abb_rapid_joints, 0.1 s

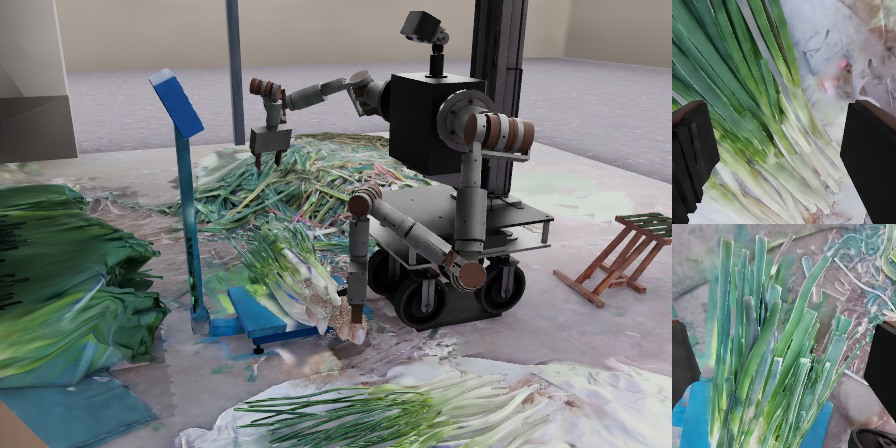R joints -30 46 50 -111 64 134 133, 411 -415 484, 8 -29 -95, -97 -25 0, 72. L joints -99 -65 104 -122 -32 119 -17, 399 464 310, 0 -1 -100, -41 -91 1, 52. Camera 891 1684 1024, -32 -88 -34, -94 34 0
T_ROB_R: MoveAbsJ [-29.8,45.8,49.8,-111.2,64.1,134.0,133.1], vmax, fine, tool0;
T_ROB_R: g_MoveTo 72.0;
T_ROB_L: MoveAbsJ [-99.2,-65.5,104.3,-121.8,-32.3,119.5,-16.7], vmax, fine, tool0;
T_ROB_L: g_MoveTo 51.7;

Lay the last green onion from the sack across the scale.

T_ROB_R: g_MoveTo 71.6;
T_ROB_L: MoveAbsJ [-91.9,-62.3,94.0,-121.0,-32.9,115.9,-16.0], vmax, fine, tool0;
T_ROB_L: g_MoveTo 51.6;
